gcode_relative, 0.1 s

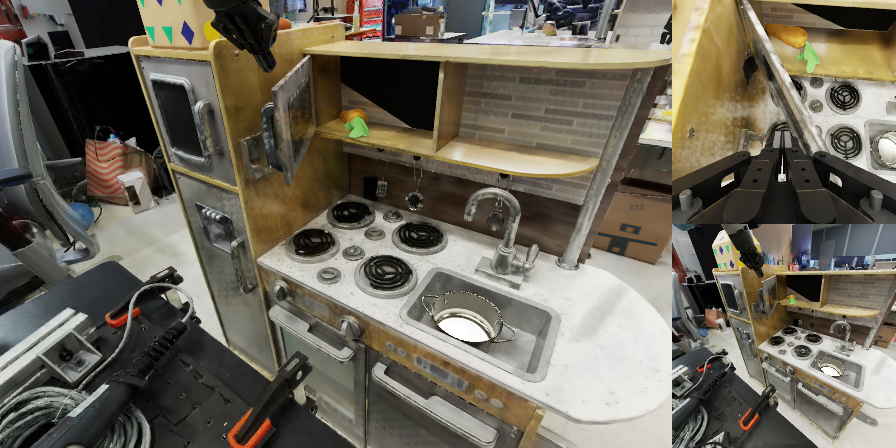R 627 185 430, 51 8 -86, 15 -99 0, 1. Camera 212 -320 516, 63 56 -54, 64 -77 -4

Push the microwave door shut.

G91 G1 X1.0 Y-0.2 Z-5.9 A0.0 B0.0 C0.0 S0.2
